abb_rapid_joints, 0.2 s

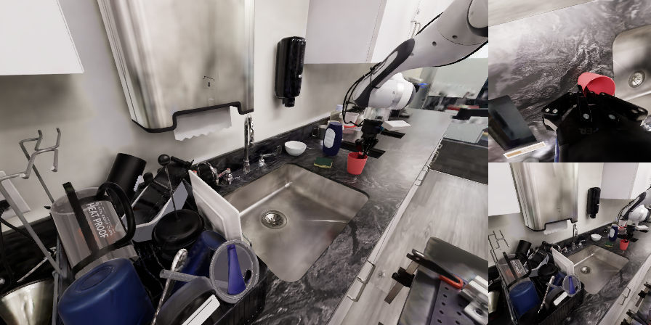R joints -34 39 -13 -95 16 128 -41, 483 -452 81, -1 11 -99, 25 96 11, 4. Camera 244 459 466, 67 -58 -46, -66 -76 -1
MoveAbsJ [-33.6,39.5,-12.7,-94.8,15.5,127.6,-40.9], vmax, fine, tool0;
g_MoveTo 3.9;

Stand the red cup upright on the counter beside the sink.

MoveAbsJ [-35.2,41.2,-11.1,-93.8,17.5,129.3,-43.7], vmax, fine, tool0;
g_MoveTo 33.3;
